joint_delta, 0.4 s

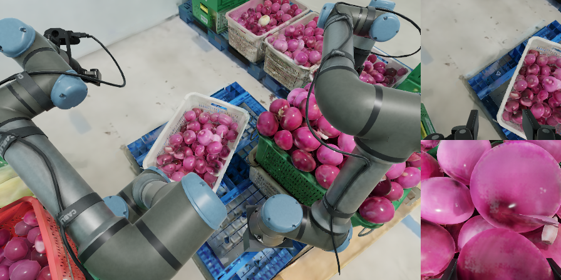R joints -109 -113 -73 -106 92 -43, 479 -566 739, -31 14 -94, 35 -90 -26, 85. L joints -45 -55 -111 -85 72 41, 376 338 910, 46 -1 -89, 0 -100 1, 50. Camera -184 -49 1496, 50 0 -87, -1 -100 -1

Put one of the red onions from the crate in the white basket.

R499497539463500499460 L500500500500500500499
